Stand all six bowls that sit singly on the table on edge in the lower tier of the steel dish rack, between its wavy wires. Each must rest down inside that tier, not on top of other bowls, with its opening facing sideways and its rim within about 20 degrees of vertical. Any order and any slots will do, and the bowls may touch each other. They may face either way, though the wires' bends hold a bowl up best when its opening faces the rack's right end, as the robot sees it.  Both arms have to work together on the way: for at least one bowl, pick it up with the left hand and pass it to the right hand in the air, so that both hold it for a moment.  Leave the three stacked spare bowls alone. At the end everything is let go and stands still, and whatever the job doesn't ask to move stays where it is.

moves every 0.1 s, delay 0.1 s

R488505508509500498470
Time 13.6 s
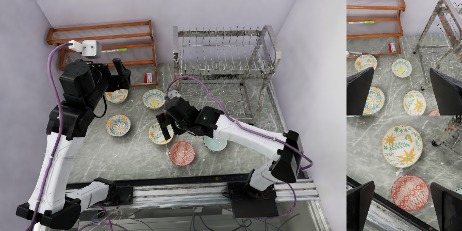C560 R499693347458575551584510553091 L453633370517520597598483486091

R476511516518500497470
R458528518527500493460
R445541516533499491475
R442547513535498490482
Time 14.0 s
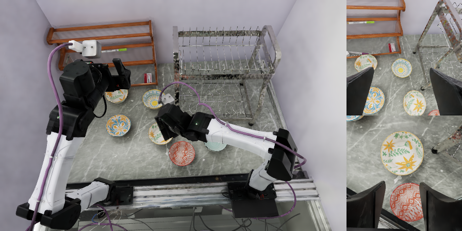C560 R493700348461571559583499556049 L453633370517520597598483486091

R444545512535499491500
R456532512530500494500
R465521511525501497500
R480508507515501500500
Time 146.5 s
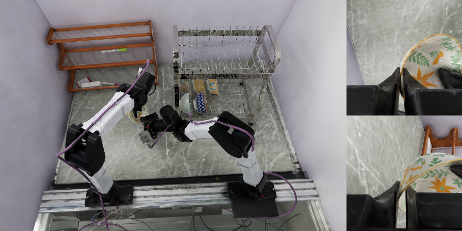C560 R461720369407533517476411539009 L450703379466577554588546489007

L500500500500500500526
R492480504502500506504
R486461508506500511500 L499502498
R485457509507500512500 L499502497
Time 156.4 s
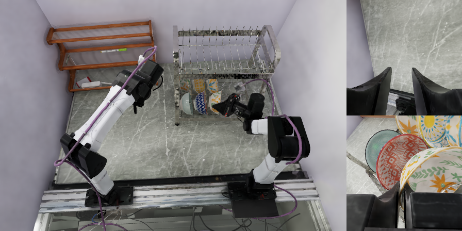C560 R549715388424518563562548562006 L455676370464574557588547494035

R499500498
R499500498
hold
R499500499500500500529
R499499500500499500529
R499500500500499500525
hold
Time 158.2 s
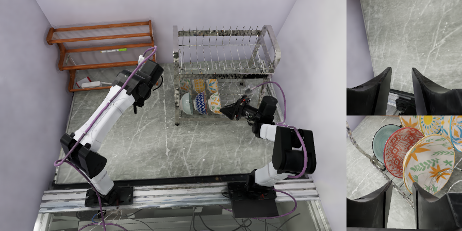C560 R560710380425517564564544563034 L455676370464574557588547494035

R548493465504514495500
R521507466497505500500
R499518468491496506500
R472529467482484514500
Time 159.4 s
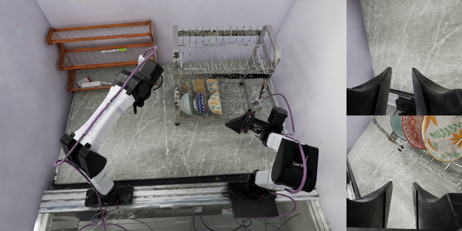C560 R562713363417517553552557563034 L455676370464574557588547494035

R497507494496499502500
R497507494496499502500
R497507494496499502500
R497507494496499502500
R497507494496499502500
R498505495497499502500
R499503497
hold
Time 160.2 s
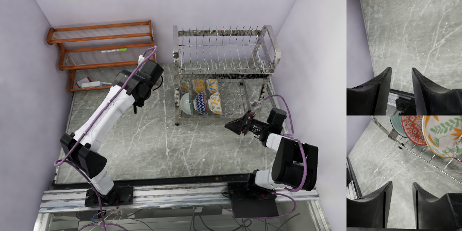C560 R561715362417518553552560561034 L455676370464574557588547494035

hold
hold
hold
hold
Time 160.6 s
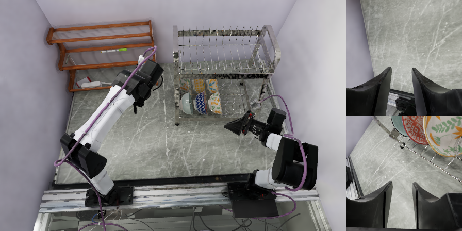C560 R561715362416517552551560562034 L455676370464574557588547494035

hold
hold
hold
hold
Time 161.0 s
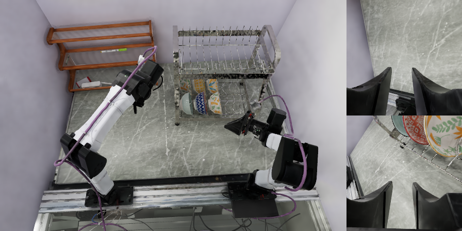C560 R561715362416517552550561562034 L455676370464574557588547494035

hold
hold
hold
hold
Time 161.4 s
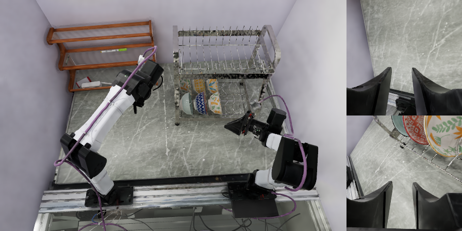C560 R561715362416517552550561562034 L455676370464574557588547494035

hold
hold
hold
hold
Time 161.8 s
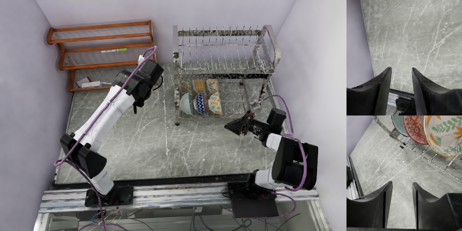C560 R561715362416517552550561562034 L455676370464574557588547494035

done
